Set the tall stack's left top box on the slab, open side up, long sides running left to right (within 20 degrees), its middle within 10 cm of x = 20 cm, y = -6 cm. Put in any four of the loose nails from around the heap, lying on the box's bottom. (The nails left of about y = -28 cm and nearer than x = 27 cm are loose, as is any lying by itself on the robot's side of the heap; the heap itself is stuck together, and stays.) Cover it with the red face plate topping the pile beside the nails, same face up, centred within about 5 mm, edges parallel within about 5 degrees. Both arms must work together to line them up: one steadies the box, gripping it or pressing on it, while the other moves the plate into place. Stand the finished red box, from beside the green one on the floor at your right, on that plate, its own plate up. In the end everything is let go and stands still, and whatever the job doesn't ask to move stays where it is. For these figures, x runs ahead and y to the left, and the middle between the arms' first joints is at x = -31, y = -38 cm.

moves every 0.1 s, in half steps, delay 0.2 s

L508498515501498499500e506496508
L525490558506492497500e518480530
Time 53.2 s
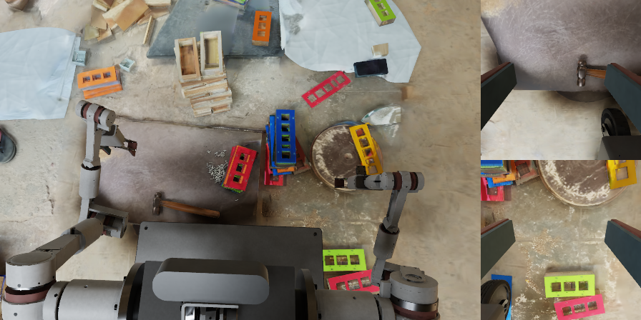C570 R592793336502597526600499495078e605781260 L395791364502600500600498493079e385769303

L548480604511486494500e535462554
L565468636514482491500e547444570
L577458650514482491500e555430579
L581450648515482492500e558422576
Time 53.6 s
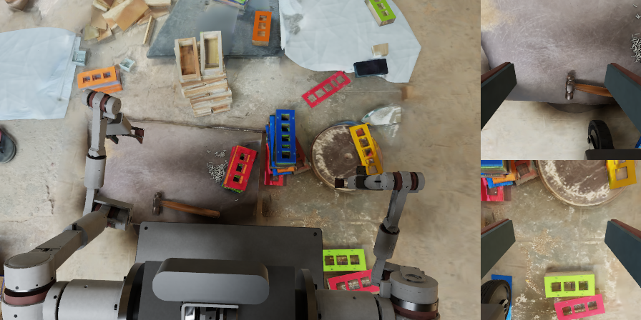C570 R592793336502597526600499495078e605781260 L403789379506600505600494501079e390764310

L579448630515486492500e553426563
L563454599513490495500e540436548
L538468559507494498500e524458530
L512484525e509480514
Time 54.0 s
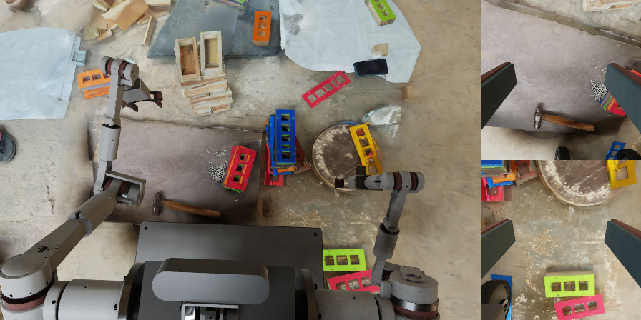C570 R592793336502597526600499495078e605781260 L420781407511598515598487513079e401750323

L499494510
L497498506
L497496506
L496496504
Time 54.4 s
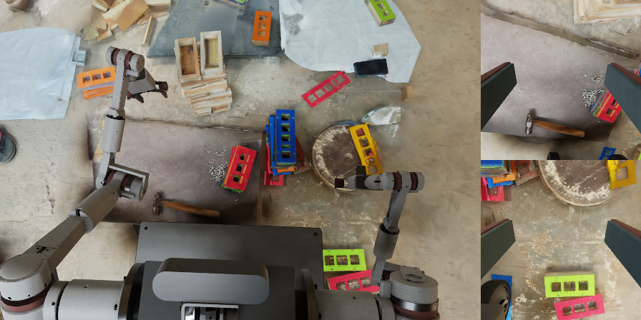C570 R592793336502597526600499495078e605781260 L423778412512598517598486514079e404746327

L496496504
L499498504
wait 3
L506498520504498501500e510494504
L524490566514494505500e534472513
L550480611523494510500e563448523
L566468632529498516500e579428527
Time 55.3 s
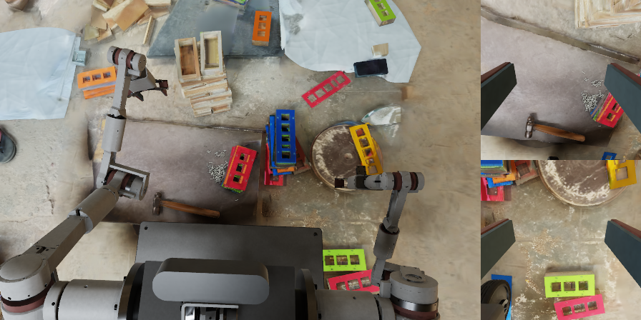C570 R592793336502597526600499495078e605781260 L424778416509597521598487516079e406744327

L576458627531502520500e581424521
L578452602526508519500e571430514
L556464560519508512500e547454505
L523484522507504504500e520484499
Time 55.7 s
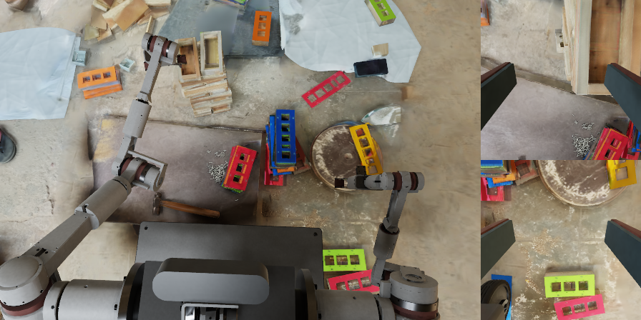C570 R592793336502597526600499495078e605781260 L438771443498591541599496514079e420732332

L506498503
hold
hold
hold
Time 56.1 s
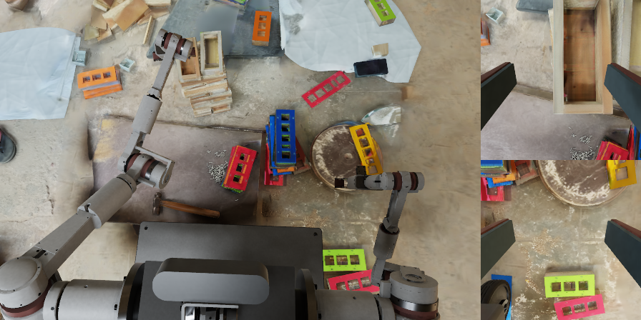C570 R592793336502597526600499495078e605781260 L443768448496589546599499512079e426726332

L497510506500498500487
L498522509500498500487
L498526509500500500490
L498526511e468502511
L496518507e462500514
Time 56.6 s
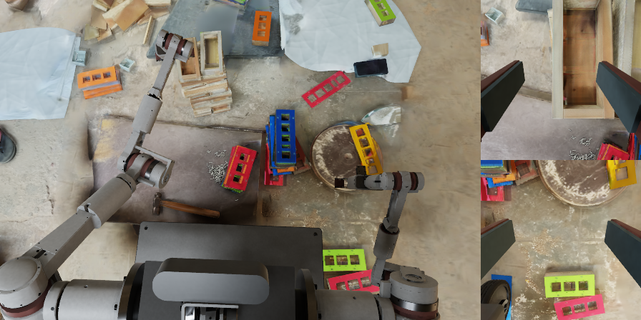C570 R592793336502597526600499495078e605781260 L442770450496588547599499512067e425726333

L489518509
L495524512
L496526510
L498526509e481492509
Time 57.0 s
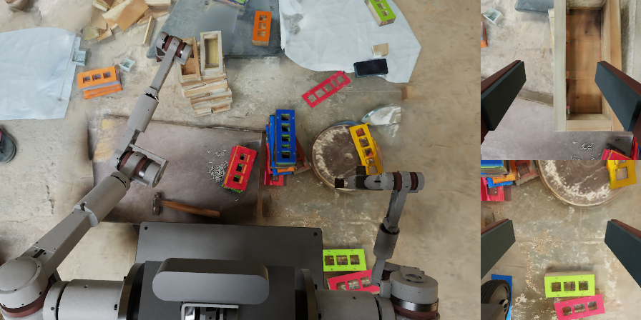C570 R592793336502597526600499495078e605781260 L442775452496588547599499512066e420726334

L497518506e476492511
L492516509500498503477
L496522513500498500477
L499524513500500500484
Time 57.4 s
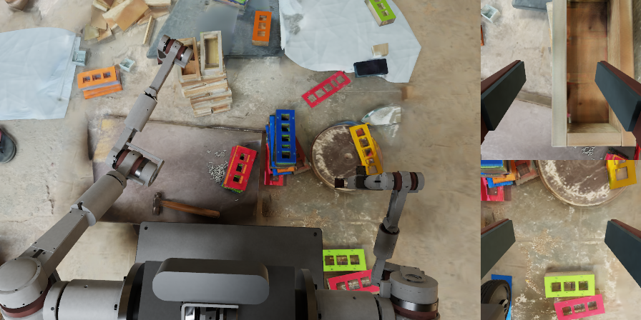C570 R592793336502597526600499495078e605781260 L441780453496588546599499512063e417726336

L499520510
L499510504500500500460e488490508
L499502501500500500460e486494506
L496500502499500501470
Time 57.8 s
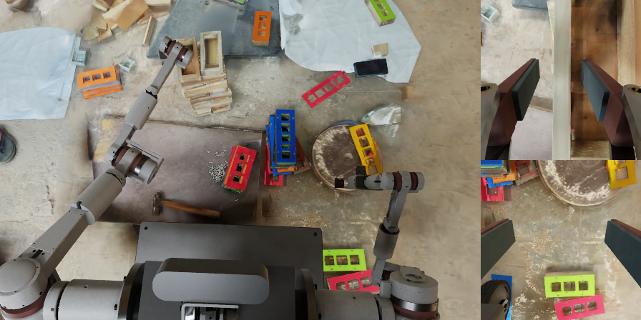C570 R592793336502597526600499495078e605781260 L441785456495589546599499513036e417723337

L500500500500500500487
L500498500500500500486
L500500500500500500486
L500464500
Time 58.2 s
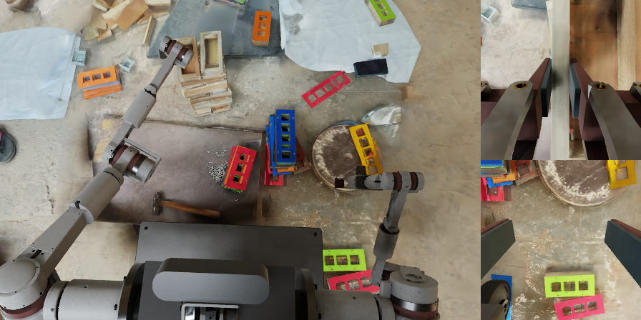C570 R592793336502597526600499495078e605781260 L441784456495589546599499513015e416722337

L500432500
L505418480
L508424453
L504462469
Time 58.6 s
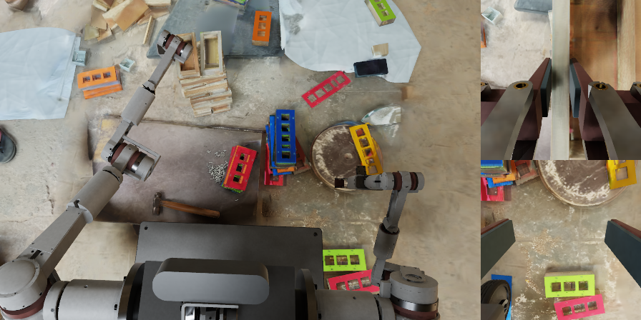C570 R592793336502597526600499495078e605781260 L441775455495589546599499513015e416721338

L503492494e485504502
Le485498505
hold
hold
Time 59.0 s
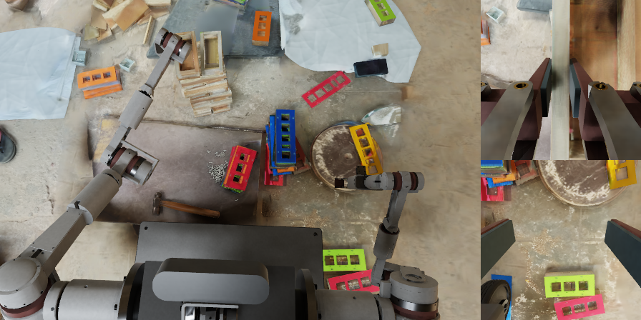C570 R592793336502597526600499495078e605781260 L442769449495589546599499513015e414725337

hold
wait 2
L500500500500502500490e496500502
L500500500500510500490e487500502
L499500501499520501490e475502504
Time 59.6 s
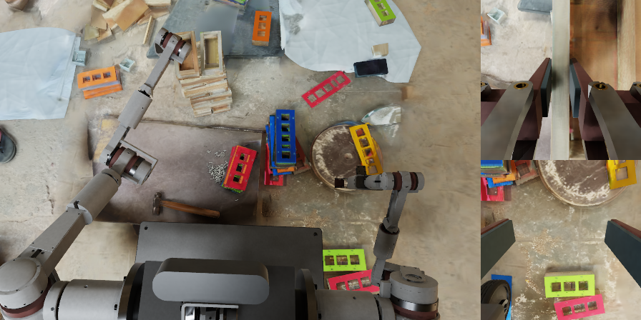C570 R592793336502597526600499495078e605781260 L442769449495589546599499512015e413725337

L499502499497528500490e465502506
L498500496497536500490e452504505
L501500493500542500490e444504505
L501500487501548501490e435506503
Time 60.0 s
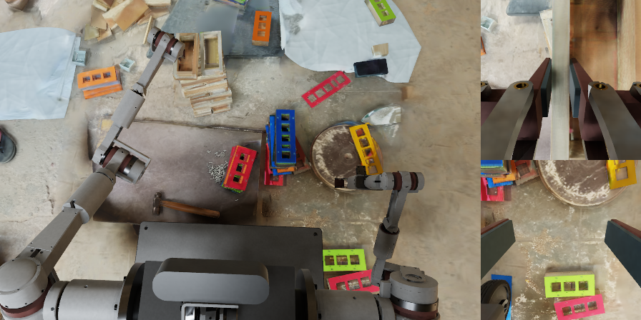C570 R592793336502597526600499495078e605781260 L442769449503589545600499495014e407725338

L502500480501552501490e432504503
L506498473503556500490e426500500
L506498464504558501490e423500497
L507498457506558500490e426498494
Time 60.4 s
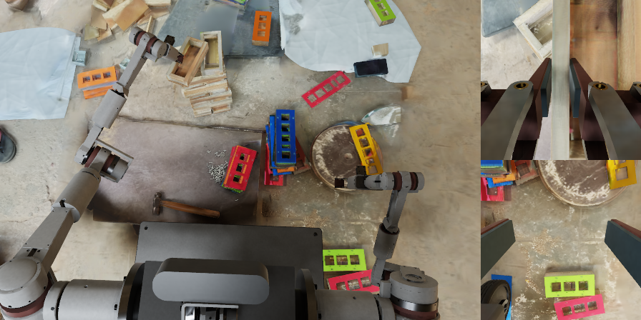C570 R592793336502597526600499495078e605781260 L444768446521589541590499457015e393726338

L508498450507558498490e426498492
L508498445507556498490e430496490
L508498442507550498490e434494488
L508500442507546498490e440494488
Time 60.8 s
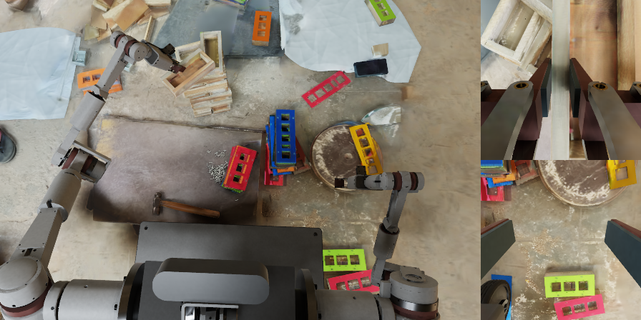C570 R592793336502597526600499495078e605781260 L447767436539586532562501422014e378726337

L505500445506540497490e449494488
L502500453504532496490e459496489
L502500466503522497490e470496491
L502500477501512499490e481498494
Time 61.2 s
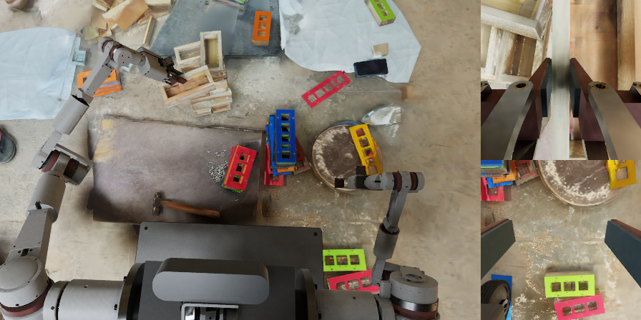C570 R592793336502597526600499495078e605781260 L449766424550584522533505406015e367724335

L500502492e491500498
hold
hold
hold
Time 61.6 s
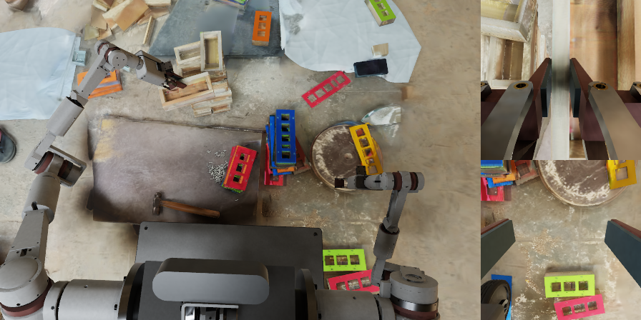C570 R592793336502597526600499495078e605781260 L449766420552583519525506403015e363725333

hold
L495542487499504501490e493516490
L480646457497516506490e476552467
L461764404493526510490e455592437
L467686423493516507490e469564455
L459706388490520507490e465566441
L445774332492530506490e451584414
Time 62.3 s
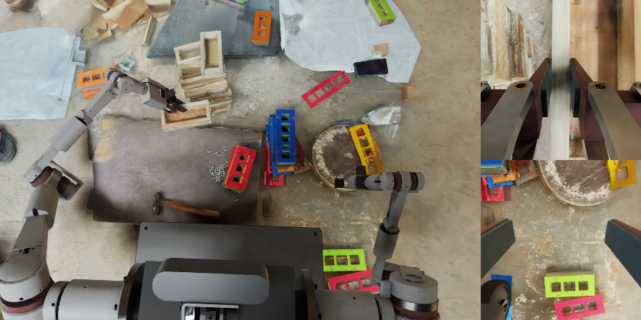C570 R592793336502597526600499495078e605781260 L444799410551585511513505401015e358736326

L452698366489518506490e466558436
L461646380490516505490e475542447
L469620398497516503490e478534456
L477574430494506503490e486520471
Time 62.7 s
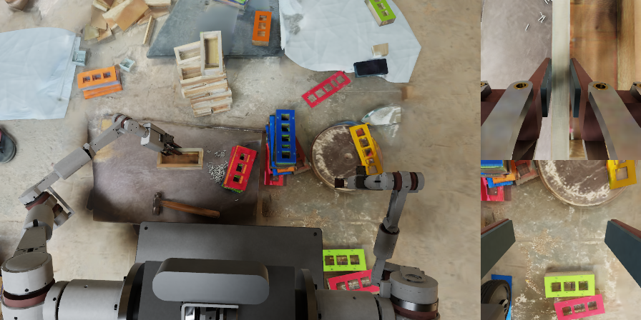C570 R592793336502597526600499495078e605781260 L436840384549587499497501400015e351748314

L498510487
hold
hold
hold
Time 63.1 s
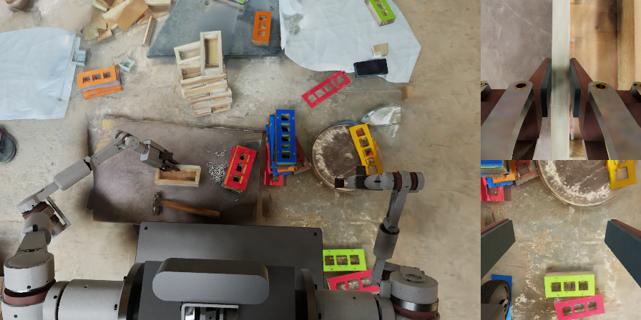C570 R592793336502597526600499495078e605781260 L432852373547588495492499400015e348752308

L500502500
L499504499
L500506500
L500506500e512522487
L500504500e514524485
L501506499
L501504499
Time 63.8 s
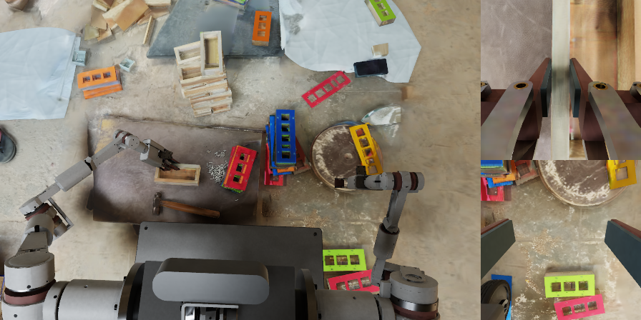C570 R592793336502597526600499495078e605781260 L432853374547588496492499400015e349753308

L500504500
L500506500
L500506500
L500504500
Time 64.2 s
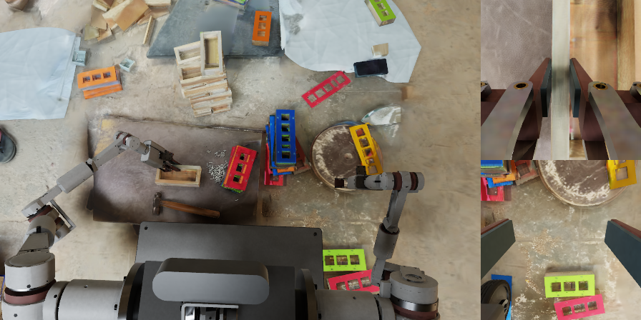C570 R592793336502597526600499495078e605781260 L433854373548588495492499400015e350755306

L500504500e508510494
L500506500e510512493
L501506499
L501504499
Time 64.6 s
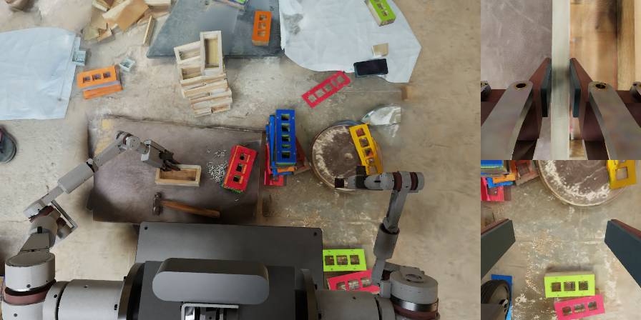C570 R592793336502597526600499495078e605781260 L432855374548588496493499400015e351756306

L500504500
L500506500
L500506500
L500504500
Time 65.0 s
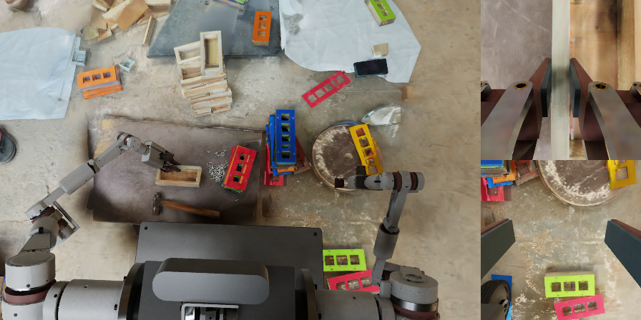C570 R592793336502597526600499495078e605781260 L433856373548588495492499400015e352757306

L500504500
L500504500
L500504500
L500506500
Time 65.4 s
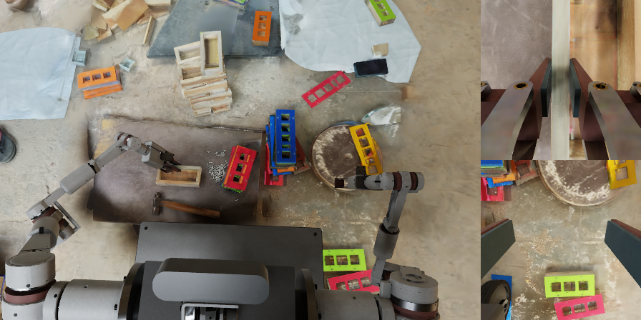C570 R592793336502597526600499495078e605781260 L433856374548588496492499400015e352757306

L500506500
L500500500
hold
hold
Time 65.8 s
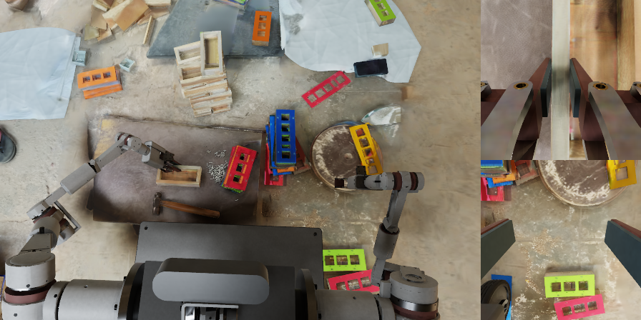C570 R592793336502597526600499495078e605781260 L433857374548588496493499400015e353757306

hold
L500500500500500500521
L500500500500500500521
L500500500500500500518
hold
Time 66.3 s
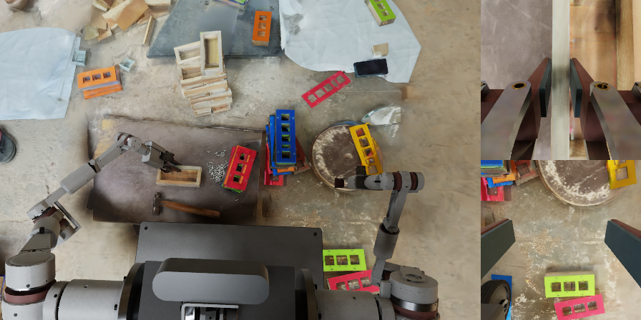C570 R592793336502597526600499495078e605781260 L433857374548588496493499400024e353757306

hold
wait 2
L511466500
L523428499
L541426497500500500481
